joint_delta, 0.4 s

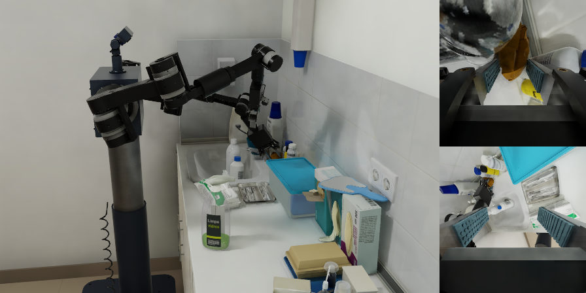R joints 18 71 -45 122 87 51, 552 -114 361, 9 50 -86, -35 -80 -50, 82. L joints 10 98 -21 128 -59 65, 741 225 52, 57 21 -79, 81 -33 49, 47. Camera 172 -1770 857, 13 93 -34, 99 -14 0

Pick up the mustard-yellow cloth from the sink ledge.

R500508515500507493502 L500504509498503504489
